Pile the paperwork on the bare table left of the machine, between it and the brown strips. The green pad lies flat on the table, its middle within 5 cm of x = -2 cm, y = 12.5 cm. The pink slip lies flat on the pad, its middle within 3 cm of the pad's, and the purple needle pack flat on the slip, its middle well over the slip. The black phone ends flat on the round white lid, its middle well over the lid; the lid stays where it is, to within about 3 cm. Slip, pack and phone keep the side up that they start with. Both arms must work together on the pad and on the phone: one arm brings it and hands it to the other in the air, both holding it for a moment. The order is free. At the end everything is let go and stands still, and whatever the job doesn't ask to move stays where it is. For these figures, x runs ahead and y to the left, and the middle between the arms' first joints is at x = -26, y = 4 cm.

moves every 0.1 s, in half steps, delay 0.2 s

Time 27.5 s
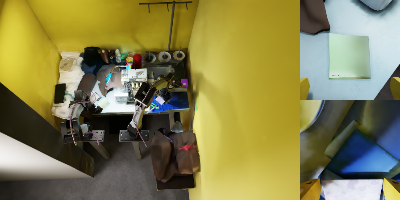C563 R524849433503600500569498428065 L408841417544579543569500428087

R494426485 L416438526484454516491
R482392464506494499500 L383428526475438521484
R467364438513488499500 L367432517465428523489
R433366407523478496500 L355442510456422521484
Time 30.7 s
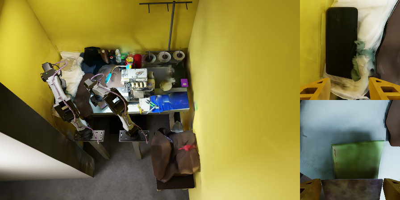C563 R411840422493599512574497567065 L348804432478595520596518519039

R497494499
R500494500
R500494500
R501494502
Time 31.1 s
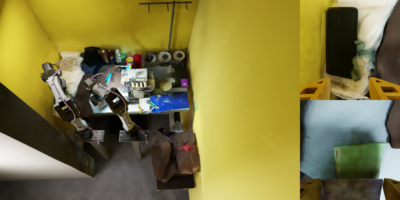C563 R410840422492599511574498567065 L348804432478595520596518519039

R501494502
R501494502
R501494502
R501494502
R501494502
R501496502
R500496500
R500496500
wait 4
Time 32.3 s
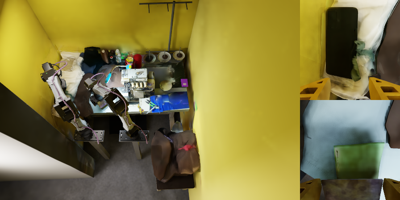C563 R410839422491599512574499567065 L348804432478595520596518519039

R499520510499514498500
R499540519499530498500
R500558523499534498500
R500574523499534498500
R502582515497524495500
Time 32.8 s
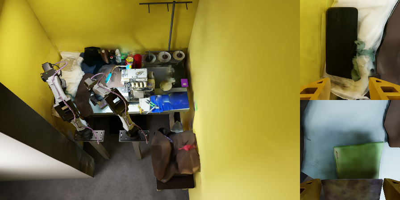C563 R410839423491599513578499563065 L348804432478595520596518519039

R506582506496514493500
R508566502498508492500
R508554502499504494500
R510544501498504492500
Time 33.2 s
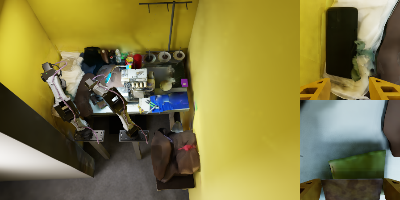C563 R409845425490599513584501555065 L348804432478595520596518519039

R512542500498504492500
R512540497497504490514
R512540497497504490514
R514534496495502491509
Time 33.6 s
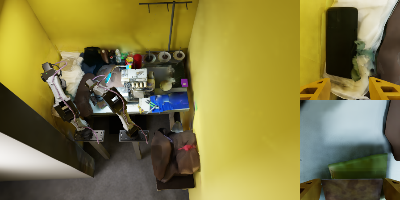C563 R408846425490598514584501555067 L348804432478595520596518519039

R510518497497502495500
R505484497
R506464494
R511426471
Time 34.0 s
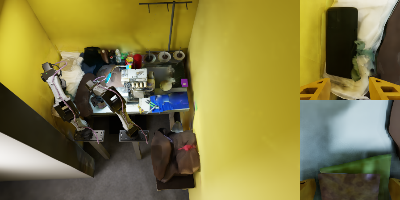C563 R410850425493599512584499554078 L348804432478595520596518519039

R515390450
R542376425507512500500
R563380408512520500500
R610422411516536495500
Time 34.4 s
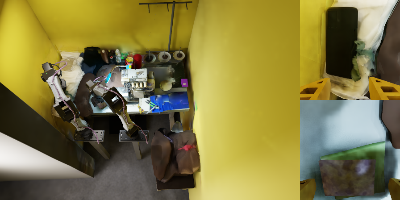C563 R411844422494599513585499552078 L348804432478595520596518519039

R651466422515550489500
R677494446516562488500
R683500468520568491500
R685498488524572493500
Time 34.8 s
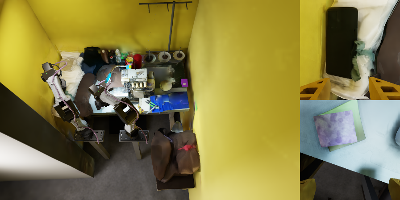C563 R426833409495597522593496537078 L348804432478595520596518519039

R682498494524572493500
R678500501521570492506
R677502502520568491506
R671496505519564489505
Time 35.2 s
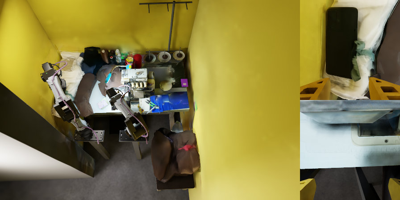C563 R455835408508594532600493496079 L348804432478595520596518519039

R667490512519558489500
R662480529522554490500
R659480540524550489500
R655482556519544489500
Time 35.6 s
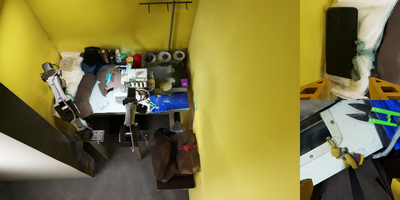C563 R484836407527592530587490452084 L348804432478595520596518519039

R651480574520542491500
R653468601523540487500
R656460618528542484500
R650458635528542477506
